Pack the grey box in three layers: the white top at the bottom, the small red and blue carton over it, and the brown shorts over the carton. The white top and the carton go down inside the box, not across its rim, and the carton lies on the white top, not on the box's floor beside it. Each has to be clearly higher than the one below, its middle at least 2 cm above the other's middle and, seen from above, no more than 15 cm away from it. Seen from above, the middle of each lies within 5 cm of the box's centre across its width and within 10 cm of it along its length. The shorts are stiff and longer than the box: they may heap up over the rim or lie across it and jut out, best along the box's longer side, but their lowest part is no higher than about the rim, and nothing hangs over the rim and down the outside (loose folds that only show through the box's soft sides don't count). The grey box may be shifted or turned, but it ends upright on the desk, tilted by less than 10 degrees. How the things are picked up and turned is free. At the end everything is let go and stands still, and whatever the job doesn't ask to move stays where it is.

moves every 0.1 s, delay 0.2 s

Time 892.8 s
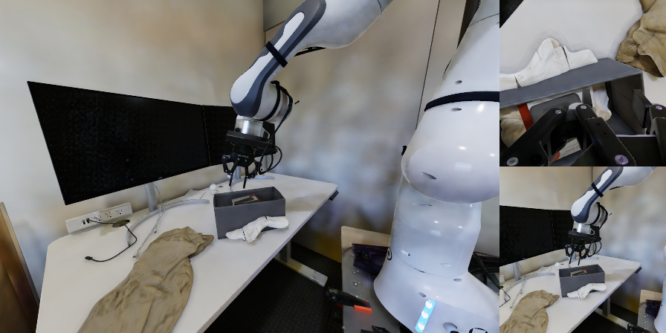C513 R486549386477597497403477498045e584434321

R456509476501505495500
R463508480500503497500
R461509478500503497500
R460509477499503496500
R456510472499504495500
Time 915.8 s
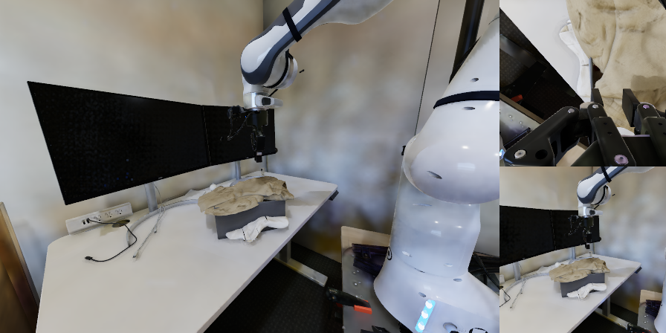C513 R508529398500600500485500599027e593434317

done
